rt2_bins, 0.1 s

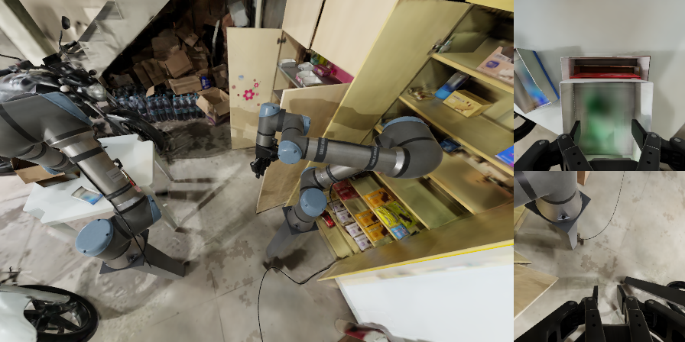R 167 -207 436, -29 7 -95, -52 83 22, 30. L 514 651 112, -13 3 -99, 60 -79 -10, 74. Camera -274 -24 1078, 57 -21 -79, -21 -97 11

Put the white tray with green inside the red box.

0 128 128 128 128 128 128 167 128 128 127 127 127 128 0
